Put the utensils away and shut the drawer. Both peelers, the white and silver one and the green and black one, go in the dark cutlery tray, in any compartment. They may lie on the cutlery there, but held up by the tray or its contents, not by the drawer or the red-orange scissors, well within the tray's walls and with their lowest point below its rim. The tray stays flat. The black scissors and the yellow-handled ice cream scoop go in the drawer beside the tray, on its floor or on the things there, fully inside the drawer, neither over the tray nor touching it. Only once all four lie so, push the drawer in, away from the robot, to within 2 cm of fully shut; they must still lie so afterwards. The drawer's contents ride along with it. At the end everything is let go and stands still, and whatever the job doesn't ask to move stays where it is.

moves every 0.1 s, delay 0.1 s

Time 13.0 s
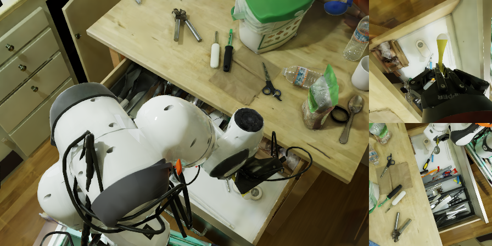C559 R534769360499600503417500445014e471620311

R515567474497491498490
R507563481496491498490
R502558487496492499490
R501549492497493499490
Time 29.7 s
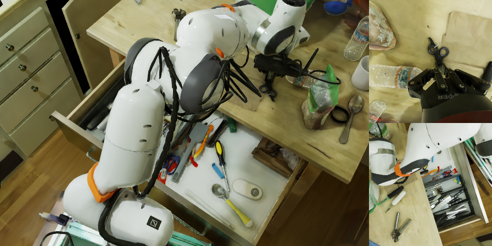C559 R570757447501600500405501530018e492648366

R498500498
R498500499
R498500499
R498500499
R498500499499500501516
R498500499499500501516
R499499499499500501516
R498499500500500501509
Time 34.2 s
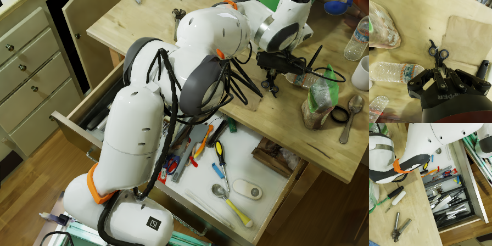C559 R571751446500600502404500529021e492645364

R500498494497500500490
R500499494497500500490
R500499494497500500490
R500499494497500500490
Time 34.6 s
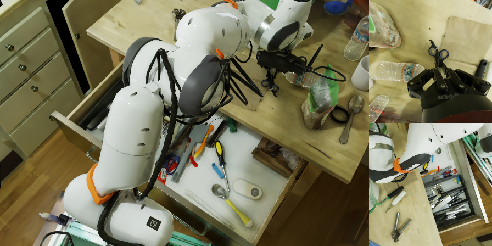C559 R571750446500600502404500529021e491645363

R500499495
R500498497
R500498499
hold
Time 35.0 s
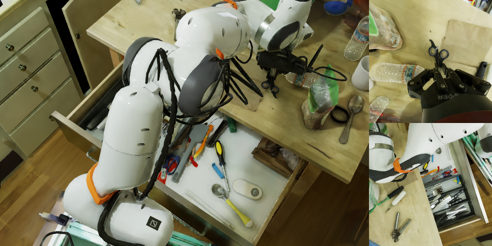C559 R571750445500600500404500528021e491645364

hold
hold
hold
hold
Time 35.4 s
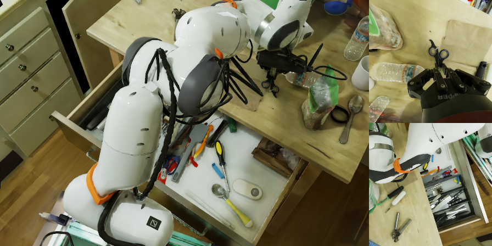C559 R571750445500600500404500528021e491645364

R497500496
R494499492500501500490
R483498480500502500490
R473496469
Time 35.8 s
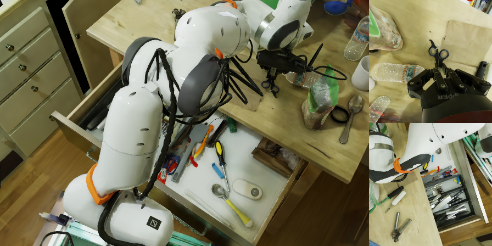C559 R570750444500600499404501529021e490644363

R459494455501503500490
R450491445502504500490
R442490437502505500490
R437489433503505500490
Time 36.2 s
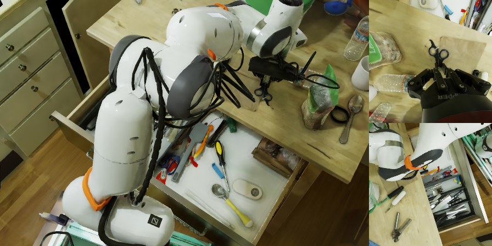C559 R561748431500600497406501533021e484635353

R434489431504505500490
R433490431504504500490
R433491432504504500490
R434491433505504500490
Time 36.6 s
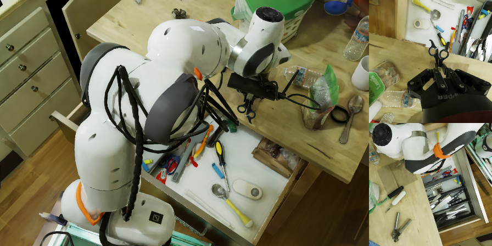C559 R545745412500600495408502538021e477624334

R435499436505505500490
R436507438506505500490
R441525447506505499490
R447541454506506499490
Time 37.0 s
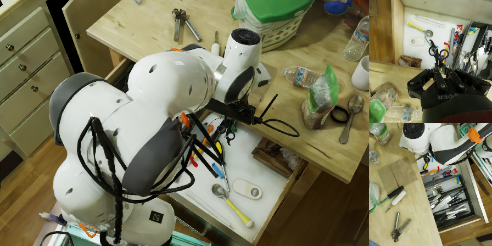C559 R530746396499600495410501543021e472620316

R459558467505506499490
R470569477504506499490
R480574486502505498490
R488577490501505499490
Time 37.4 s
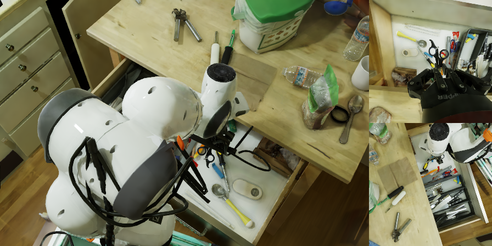C559 R516764384499600500412500548021e471620314

R492576491500505499490
R493574491500505499490
R495567490499503498490
R497561488
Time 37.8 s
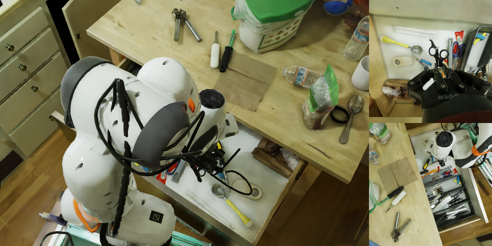C559 R512781382498600501415498553021e475622330

R501551489
R505542491500500499490
R509536495
R510532498
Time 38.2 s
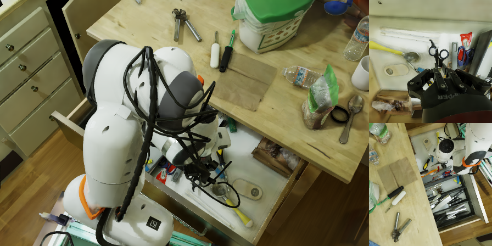C559 R509796379499600499416500554021e481630347

R509527500
R507523500
R506517501
R505511500
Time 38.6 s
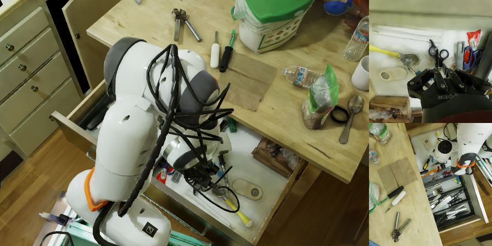C559 R510802379499600499416500554021e487634352

R505506500
R506504499
R506503499
R506503499
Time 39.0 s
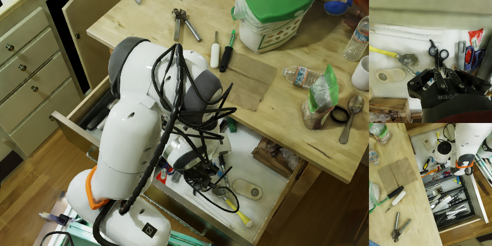C559 R510803379499600499416499554021e489636353

R504503498
R503503498
R501502499
hold
